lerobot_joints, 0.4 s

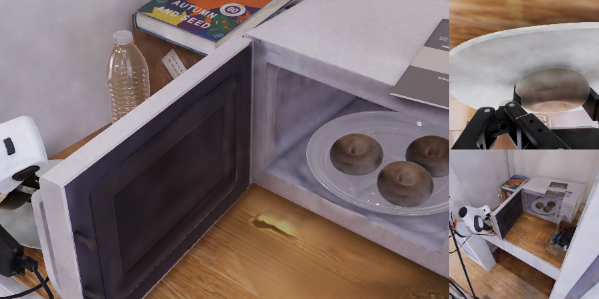R joints 59 53 -27 -121 13 209 28, 609 317 17, 69 13 -71, -17 98 1, 65. Camera 117 -334 641, 66 48 -57, 59 -81 0
{"j1.pos": 59.4, "j2.pos": 53.5, "j3.pos": -26.8, "j4.pos": -121.3, "j5.pos": 12.8, "j6.pos": 209.3, "j7.pos": 27.7, "grip.pos": 74}

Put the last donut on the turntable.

{"j1.pos": 61.3, "j2.pos": 47.7, "j3.pos": -28.5, "j4.pos": -125.1, "j5.pos": 13.0, "j6.pos": 207.4, "j7.pos": 25.6, "grip.pos": 28}
